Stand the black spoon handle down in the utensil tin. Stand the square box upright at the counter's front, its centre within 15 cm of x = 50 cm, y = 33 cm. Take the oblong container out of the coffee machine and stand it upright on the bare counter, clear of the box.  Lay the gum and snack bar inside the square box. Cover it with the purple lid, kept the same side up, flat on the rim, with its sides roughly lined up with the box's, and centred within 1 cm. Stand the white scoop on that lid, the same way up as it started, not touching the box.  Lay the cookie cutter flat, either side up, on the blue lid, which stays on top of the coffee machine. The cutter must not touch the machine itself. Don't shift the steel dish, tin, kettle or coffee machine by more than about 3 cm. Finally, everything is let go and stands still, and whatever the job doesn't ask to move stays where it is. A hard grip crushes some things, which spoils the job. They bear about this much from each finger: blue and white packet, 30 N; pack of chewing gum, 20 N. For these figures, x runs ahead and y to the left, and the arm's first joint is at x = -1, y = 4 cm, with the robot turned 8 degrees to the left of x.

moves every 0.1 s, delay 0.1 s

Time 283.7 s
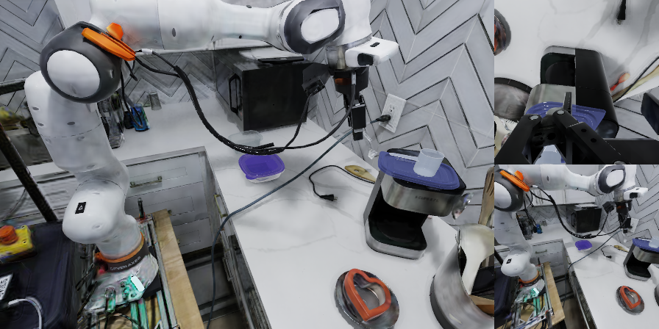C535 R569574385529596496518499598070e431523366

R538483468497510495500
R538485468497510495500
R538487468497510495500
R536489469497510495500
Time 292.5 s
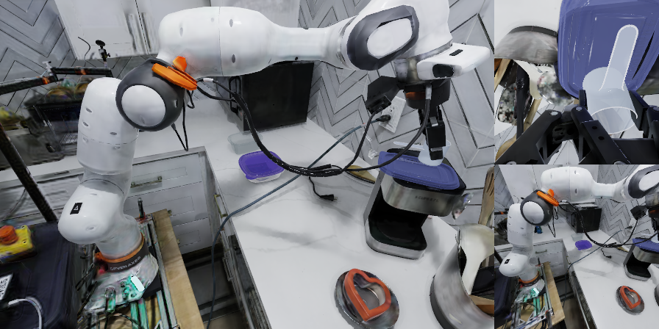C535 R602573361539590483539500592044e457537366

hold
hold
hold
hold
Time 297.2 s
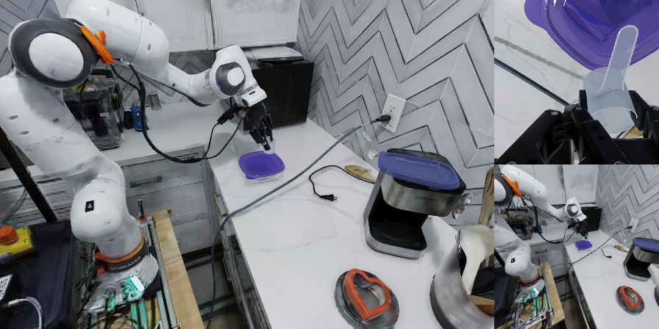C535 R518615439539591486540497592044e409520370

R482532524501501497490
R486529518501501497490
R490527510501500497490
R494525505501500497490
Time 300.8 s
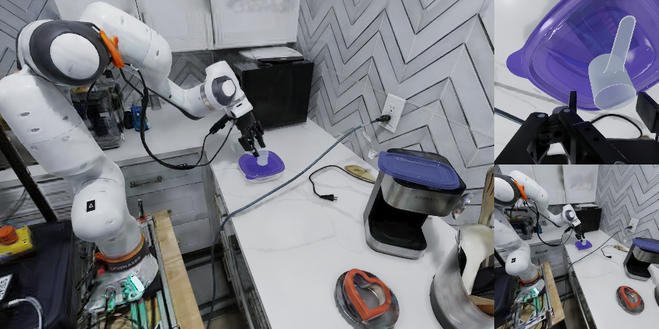C535 R510625446542590486543494590062e410520372

R508487459498506505500
R512497456498506506500
R512503454498507506500
R512504455498507507500
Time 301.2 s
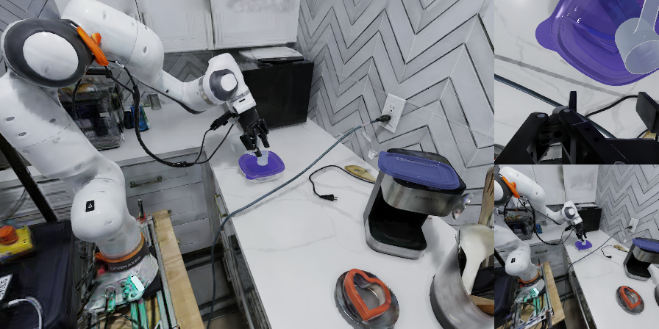C535 R514620434539590482550496587062e406520368

R511503456498507506500
R511501457499506506500
R510501457499506506500
R510500456499506506500
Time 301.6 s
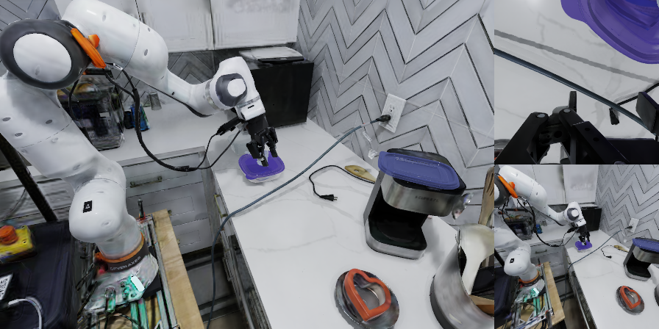C535 R519621421535591477557499582062e406520367

R510501456499507507500
R510501457499507507500
R510501458500507507500
R511501459500506506500
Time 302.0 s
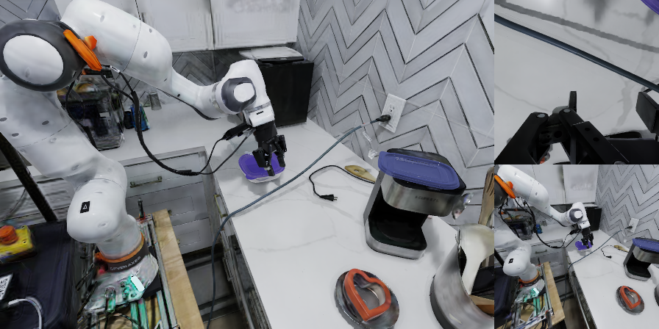C535 R523621407530592473564502577062e407519366

R513501459500506506500
R513502459500506507500
R514502460500507507500
R516503461500507507471
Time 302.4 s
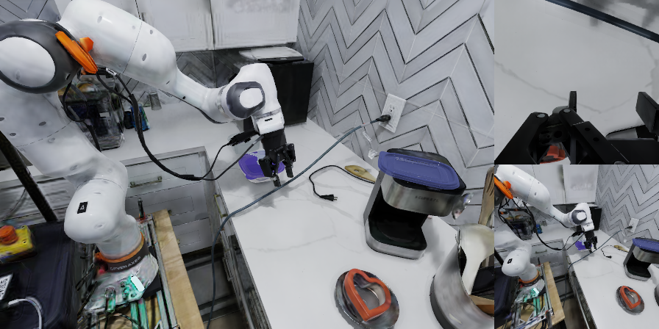C535 R527621393525592470570504571062e408519365

R518503462500507507471
R519503462500506508475
R520503462501506508485
R521503462501507507494
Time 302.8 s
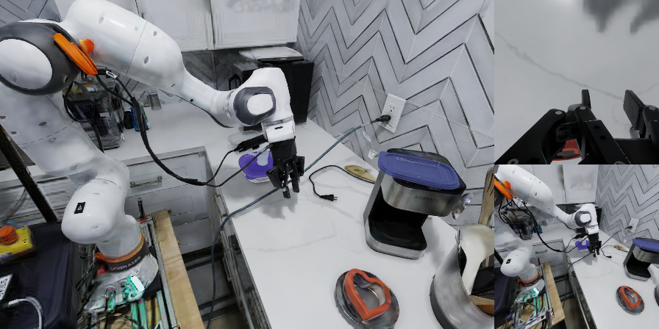C535 R531622380519593468576507565036e411519365

R521503462501507507500
R521504462501507507500
R521504462501507508500
R521504462501507508500
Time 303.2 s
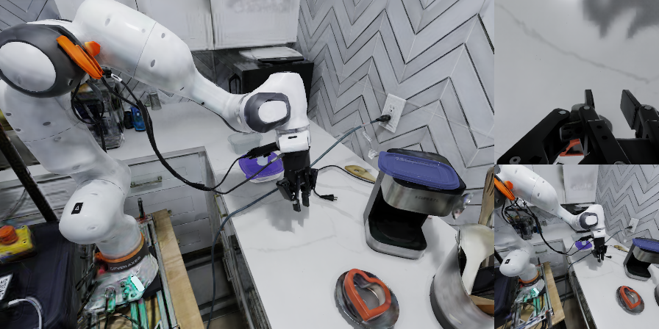C535 R536622366514593466581509558033e416520364

R522504462502507508500
R522504462502507507500
R523504461502507507500
R522503461502506507500
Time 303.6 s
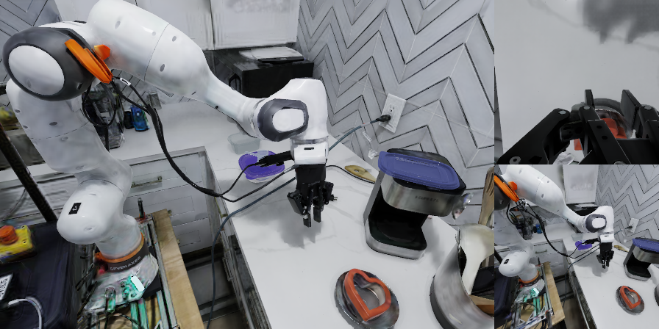C535 R540623353508593465585512551033e422521363

R523503461502506507500
R523504462502507507500
R523504462502507507500
R523505462502507507500
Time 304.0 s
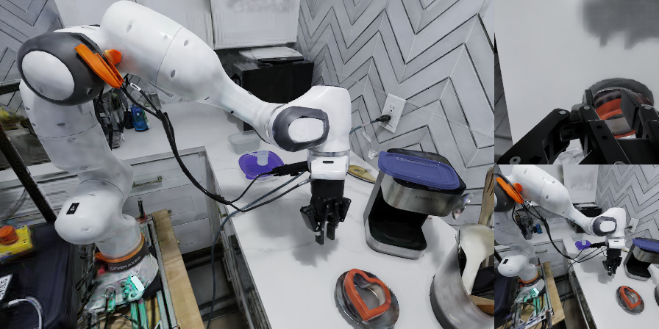C535 R545623340502594465589515544033e429523362

R524505461503507507500
R524504462503506507500
R523504465503506507500
R520504474503504506500
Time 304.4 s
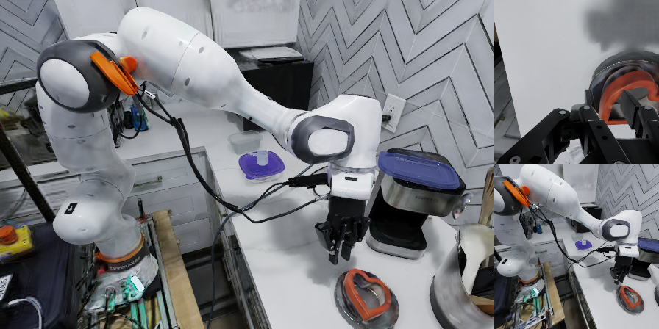C535 R550624327496594466592517536033e437525360

R518504479502503506500
R515503484502502505500
R514503486502502505500
R512502488503502504500
